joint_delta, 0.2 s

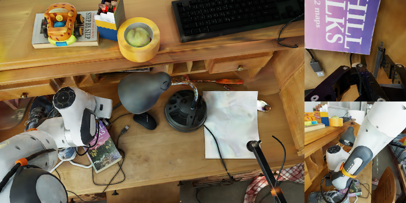R joints 45 53 -30 -110 27 162 56, 616 102 19, 17 -21 -96, 82 58 2, 34. Camera 244 -69 1115, 36 -1 -93, -4 -100 0

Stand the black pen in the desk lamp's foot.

R490523508521507519501501
